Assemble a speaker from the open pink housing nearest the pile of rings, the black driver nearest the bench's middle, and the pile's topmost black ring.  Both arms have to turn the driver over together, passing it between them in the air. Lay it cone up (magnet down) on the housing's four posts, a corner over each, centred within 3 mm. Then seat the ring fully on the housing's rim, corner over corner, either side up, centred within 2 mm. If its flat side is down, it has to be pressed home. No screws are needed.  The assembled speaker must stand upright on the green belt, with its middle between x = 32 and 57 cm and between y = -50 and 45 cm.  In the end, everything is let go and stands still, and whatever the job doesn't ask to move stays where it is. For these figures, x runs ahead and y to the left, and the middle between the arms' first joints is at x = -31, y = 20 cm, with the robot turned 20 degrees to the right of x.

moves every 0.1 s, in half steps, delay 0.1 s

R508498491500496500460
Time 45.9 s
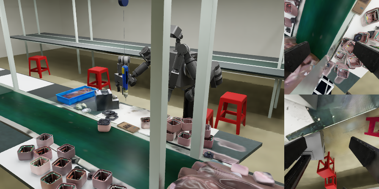C520 R456692788501600500447500585086e469664830 L543636601474595484515520597086e592620596

R517500485501494498460
R520498482501494498480e485482504
R512500489502496501493e479474520
R510500492502494501500
R516500487503494499500
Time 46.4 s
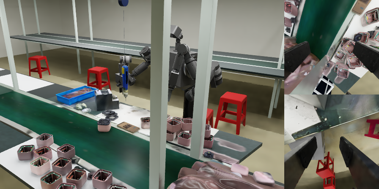C520 R460691784501600500443501582044e467661830 L543636601474595484515520597086e593620596

R520500485501494498500
R521498483501492498500e482478502
R520498482503492499500e478470504
R517498485503492499500
R518498483500494500500
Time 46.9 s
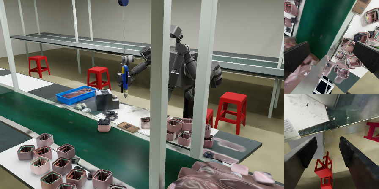C520 R464690778501600500438501578043e464658828 L543636601474595484515520597086e593620596

R517500485500494500500
R517500485503494499500e487482491
R518500483503494499500e484478492
R518498483503492499500
R521498483501492498500
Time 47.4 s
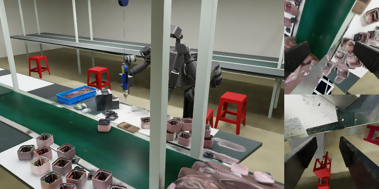C520 R469689773500600499433501574043e462655823 L543636601474595484515520597086e593620596

R520500482500492500500
R518500483502494501500
R518500483503494499500
R518498483501492498500e495490482
R518498483501494498500e495490482
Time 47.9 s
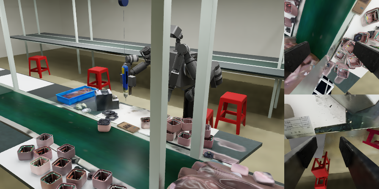C520 R474687767500600499427501569043e462654816 L543636601474595484515520597086e593620596

R518500483502494501500
R520500482502494501500
R520500482501494498500
R518500483501492498500
R518500483502494501500
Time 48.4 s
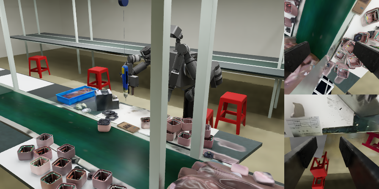C520 R479686762500600498423501564043e462653810 L543636601474595484515520597086e593620596

R520500482502494501500
R518500483503492499500
R518500483501494498500
R518500483500496500500
R517502482502496501500
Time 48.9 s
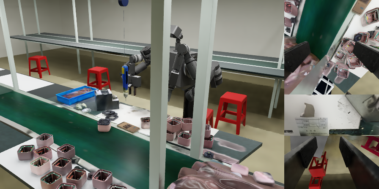C520 R484685756500600498419501559043e463652803 L543636601474595484515520597086e593620596

R518502481500496500500
R520502482500496500500
R517502482502494501500
R517502482499494502500
R518502481e517510475
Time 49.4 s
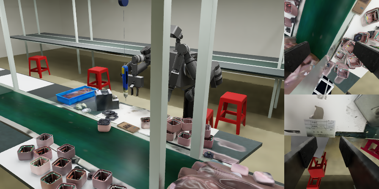C520 R489685751499600497417501555043e464651797 L543636601474595484515520597086e593620596

R518502481502496501500e521510473
R520504482502494501500
R517504482500496500500
R517502482500496500500
R517502482499494502500
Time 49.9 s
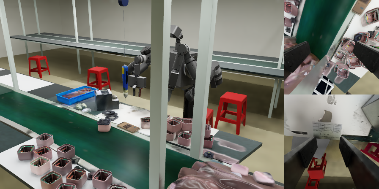C520 R494684745498600495414501552043e468652790 L543636601474595484515520597086e593620596

R518504481
R518504481500496500500e517506478
R514502483500496500500e518506481
R514504483499494502500
R515504481499490502500
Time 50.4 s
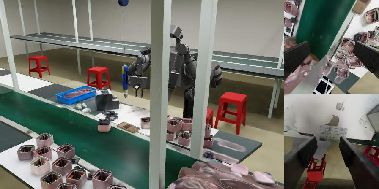C520 R498684739497600492412501547043e471651785 L543636601474595484515520597086e593620596

R516502480499490502500
R515502478499490502500
R513504480499490502500
R515504481497492501500
R509504490
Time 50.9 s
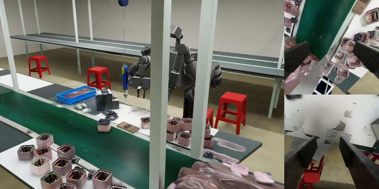C520 R503684733497599489408501538043e473650781 L543636601474595484515520597086e593620596

R508502488499492502500
R512502482498488503500e516506487
R513504477497488501500e519508486
R515504478497488501500
R513502480499490502500
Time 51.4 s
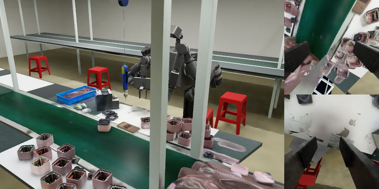C520 R506683727497599485404501529043e476650778 L543636601474595484515520597086e593620596

R510504485499492502500
R510504482497490501500
R512504479497488501500
R513504480496488502500e517506490
R512504479496488502500e517506490
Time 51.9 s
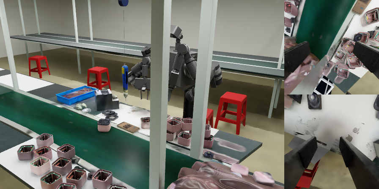C520 R509683721498598480402501519043e477649776 L543636601474595484515520597086e593620596

R515504478499490502500
R511504483499492502500
R508504481497492501500
R506506477498494499500
R506508477499494502500
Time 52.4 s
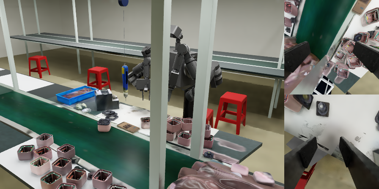C520 R513682715499597476400501509043e480649774 L543636601474595484515520597086e593620596

R507508476499494502500
R507508476497494501500
R507508476497494501500
R506508477497494501500
R503508488
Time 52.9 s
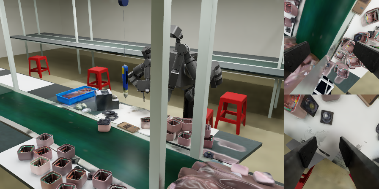C520 R515683708500596473400501503043e481647772 L543636601474595484515520597086e593620596

R502510487500498500500
R505510479500496500500
R504510476500496500500
R504510476497496501500
R504510476e512506493
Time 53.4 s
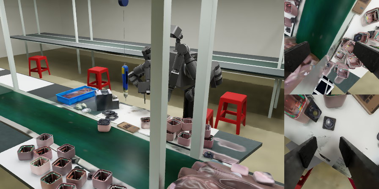C520 R516684702501596471400501499043e482646770 L543636601474595484515520597086e593620596

R504512476500496500500e513504492
R504512476498496499500
R502510479497498501500
R501516484
R501522488502498501500
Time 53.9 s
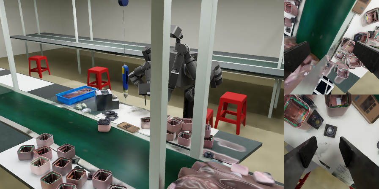C520 R517685695502595467400500496043e484646768 L543636601474595484515520597086e593620596

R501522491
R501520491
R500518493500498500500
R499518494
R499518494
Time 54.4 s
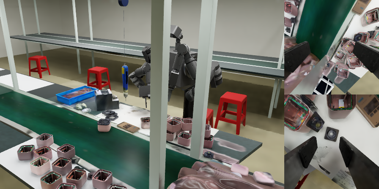C520 R519689692502594467400500493043e486647768 L543636601474595484515520597086e593620596

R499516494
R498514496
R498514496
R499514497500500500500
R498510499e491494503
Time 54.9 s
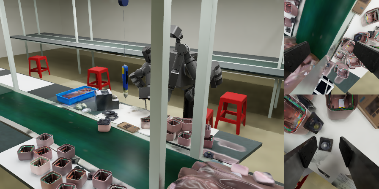C520 R519691690502594467400500493043e486647768 L543636601474595484515520597086e593620596

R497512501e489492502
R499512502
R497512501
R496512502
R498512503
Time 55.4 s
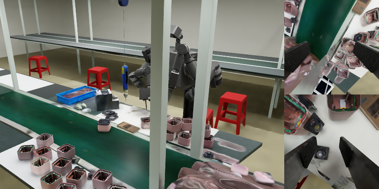C520 R519692689503594466400500493043e485647768 L543636601474595484515520597086e593620596

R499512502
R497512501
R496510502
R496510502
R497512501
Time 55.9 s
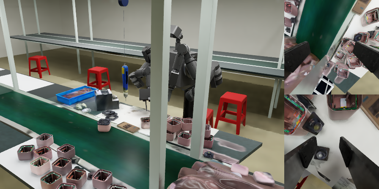C520 R519694689503594466400500493043e485647768 L543636601474595484515520597086e593620596

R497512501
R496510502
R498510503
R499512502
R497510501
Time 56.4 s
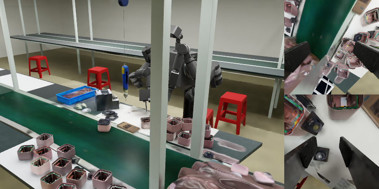C520 R519695688503594466400500493043e486648768 L543636601474595484515520597086e593620596

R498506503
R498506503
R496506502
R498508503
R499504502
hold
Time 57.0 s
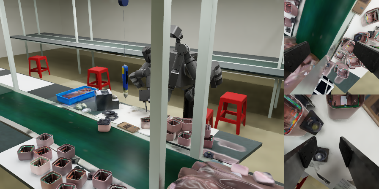C520 R519696688502594466400500493043e486648768 L543636601474595484515520597086e593620596

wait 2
R502502511503504499500
R508500520506508499500
R510500524507510500500
R512500525507512500500
R512500525507512500500
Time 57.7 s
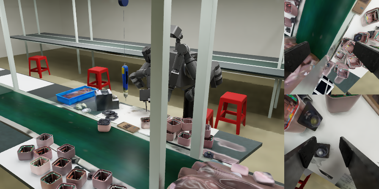C520 R520696693500596471400500500043e487648768 L543636601474595484515520597086e593620596

R509500526507510500500
R510500524507510500500
R513504523507512500500
R512506525506512499500
R510504524506510499500
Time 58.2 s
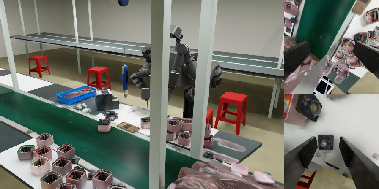C520 R523697700498597477401500512043e489649767 L543636601474595484515520597086e593620596

R510504521507508500500
R507504514504506501500
R503510507
R502516501501502498500e493496503
R502516501e492496502
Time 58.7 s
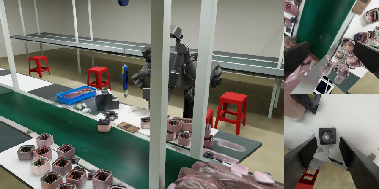C520 R525699703497598481402500517043e491651767 L543636601474595484515520597086e593620596

R500514500
R502514501502502501500
R502512501
R500510500
R500506500
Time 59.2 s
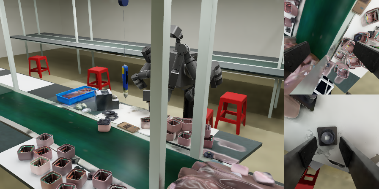C520 R525702704497598482402500519043e490651768 L543636601474595484515520597086e593620596

R501506498
R501508498
R500508500
R500506500
R498506499e493494500
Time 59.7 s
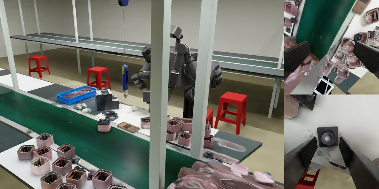C520 R525704703497598482402500519043e491652768 L543636601474595484515520597086e593620596

R498506499e493492500
R500506500
R501504498
R501504498
R500504500
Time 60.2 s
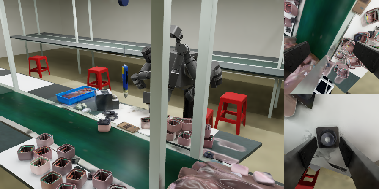C520 R525706703497598482402500518043e490651768 L543636601474595484515520597086e593620596

R500504500
R500506500
R500504500
R501502498
R499504497
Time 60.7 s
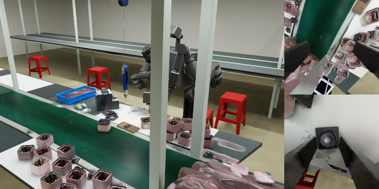C520 R525707703497598482402500519043e490651768 L543636601474595484515520597086e593620596

R498506499
R500504500
hold
hold
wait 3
R500502500500500500471 L500500500500500500480
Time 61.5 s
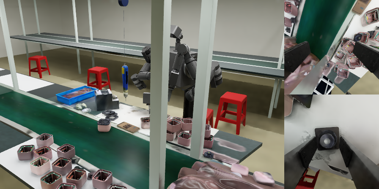C520 R525707703497598482402500519043e490652769 L543636601474595484515520597086e593620596

R500502500500500500471 L500500500500500500480
R500500500500500500485 L500500500500500500493
R500500500500500500485
R500500500500500500485
hold
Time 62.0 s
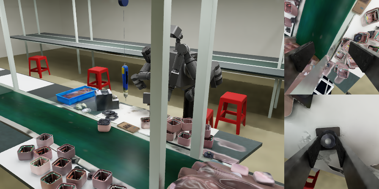C520 R525707703497598482402500519029e490652769 L543636601475595484515520597067e593619596

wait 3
L499500502
L496502502501498498500
R500494500 L489504509505496496500e511478491
R500486500 L483506515508494496500e511474491
R500484500 L482508517509492494500
R500484500 L479506517511492495500
R500492500 L488504511507496497500
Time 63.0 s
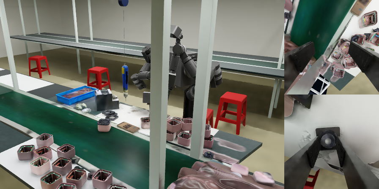C520 R525706703496598482402500519029e490651768 L540638604480597489510513599067e592616596

R500486500 L489504509505498496500
R500476500 L484506513508496496500e494486501
R500472500 L483506515508494496500e493486503
R500472500 L484506513508492496500
R501472498 L482506517508494496500
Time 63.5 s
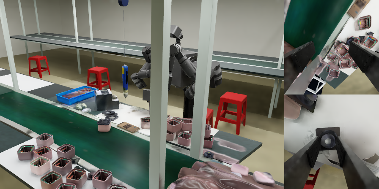C520 R525700703496598482402500519029e490649767 L536640607484599495505506600067e590614597

R501472498 L482506517508494496500
R500482500 L489504509504496498500
R497484498498504496490 L488504511507496497500
R497476493494506494490 L483506518511492495500
R497472493493506493490 L482506519512492493500
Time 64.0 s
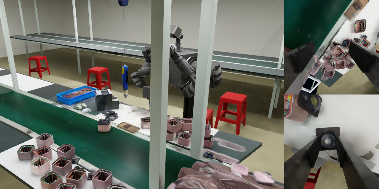C520 R525694702498598481402502520029e489646765 L532641611488599501500499600067e586613600

R496474495493506493490 L482508519512492493500
R496480495495504497490 L486506517509492494500
R496478492493506493490 L489506519511492495500
R495476489491510489490 L490508522513492495500
R492476490490510491490 L490508522513492495500
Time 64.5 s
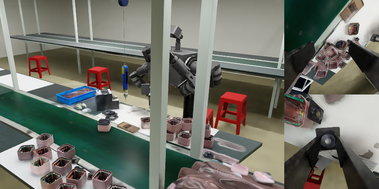C520 R524687701503597474404510526029e487646767 L528643616493599511491489599067e581613603

R493476488490510491490 L490506522513490495500e482510517
R496486492493506493490 L493504514508494496500e484508513
R494484494493506493490 L495506514508496496500
R494478491490510491490 L494506520512492493500
R493476488490510491490 L491506520513490495500
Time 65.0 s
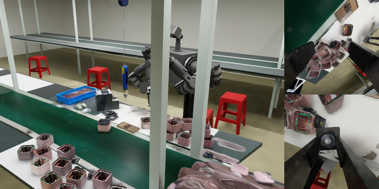C520 R522681698509593466407520532029e484648770 L526645621496598521483479596067e578614606

R493476488491510489490 L491506520513492495500
R494484494493506493490 L495504514508494496500
R494484494493506493490 L498502513509494497500
R493478488490510491490 L498502518513492495500
R493476488490510491490e484498513 L497504519513492495500
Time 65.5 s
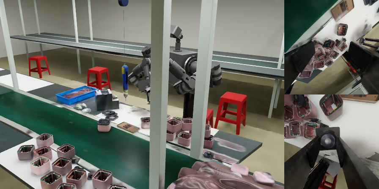C520 R520676696513589457412531537029e482650772 L525646625499595531475470592067e576615607

R492476490491510489490e482498512 L497504519513492495500
R494484494493506493490 L497502512509494497500
R496484492493506493490 L497502512509494497500
R492478490491510492490 L499502516512492493500
R492476490490510491490 L499502519513492495500
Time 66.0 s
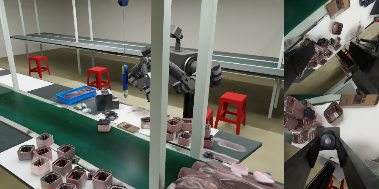C520 R519670693517584448418541540029e480650775 L524647629501591541467461586067e576616608

R493476488488510489490 L498502518513492495500
R496484492493506493490 L498502511508494496500
R496484492494506494490e490498508 L499502512508494496500
R494478491490508491490e489500512 L499502516513492495500
R492476490488510489490 L498502518516492494500
